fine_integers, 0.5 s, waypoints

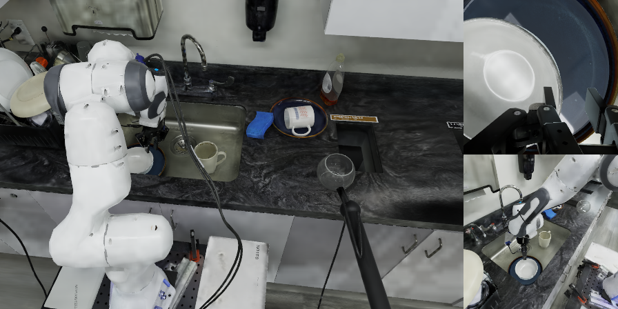R 530 140 -68, -20 18 -96, 70 -66 -27, 33. Camera -263 -297 944, 62 9 -78, 14 -99 0
53003,14010,-6758,-26503,-11493,1613,3270

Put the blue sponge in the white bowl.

54422,327,5087,-23358,-18835,3644,8778
